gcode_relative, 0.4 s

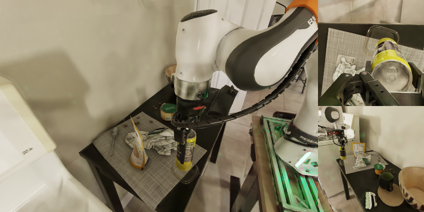R 382 226 185, 1 1 -100, 17 98 1, 59. Camera 306 577 549, 36 -75 -55, -91 -40 -5

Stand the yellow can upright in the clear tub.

G91 G1 X-0.1 Y0.5 Z-2.8 A0.0 B-0.1 C-0.1 S19.7
